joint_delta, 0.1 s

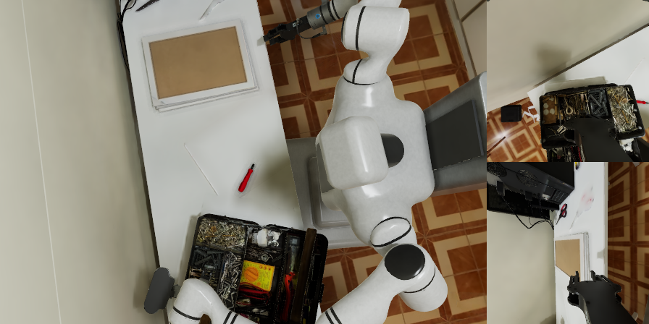R joints -32 79 -147 -46 -144 66 289, 125 -454 90, 85 8 -53, -52 -5 -85, 36. L joints -62 -77 134 60 96 81 -186, 397 250 175, 0 1 -100, -41 -91 -1, 4. Camera 277 112 1301, -2 -15 -99, -99 12 0

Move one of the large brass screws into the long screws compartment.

R500500500500500500500501 L503489502482504490512496
